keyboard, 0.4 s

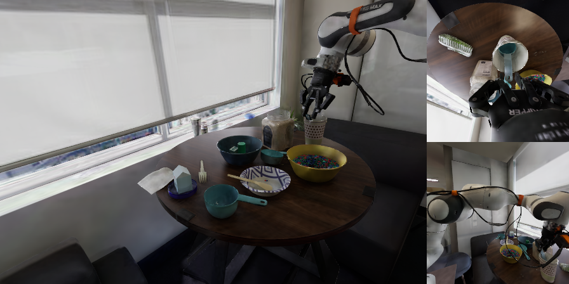R 359 264 835, -33 93 -17, 50 2 -87, 39. Camera 406, -3 39 92, 100 7 0

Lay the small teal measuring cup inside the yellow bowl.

> a1 x39
